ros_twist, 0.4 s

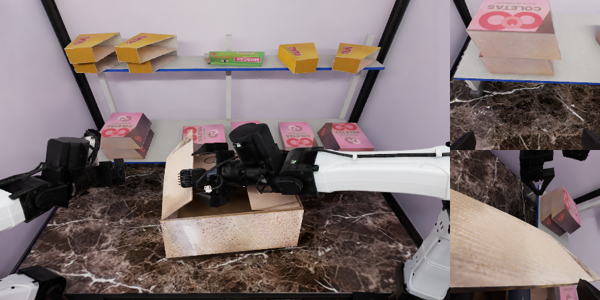R 226 69 236, 39 81 -44, 67 7 73, 91. L 306 339 181, 84 1 -54, 4 -100 4, 91. Camera -173 0 653, 76 1 -65, 0 -100 -1

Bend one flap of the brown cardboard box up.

right_twist: {linear: {x: -0.013, y: 0.110, z: 0.093}, angular: {x: 0.00, y: -0.07, z: -0.02}}
right_gripper: {position: 0.091}
left_twist: {linear: {x: 0.000, y: 0.000, z: 0.000}, angular: {x: 0.00, y: 0.00, z: 0.00}}
left_gripper: {position: 0.091}
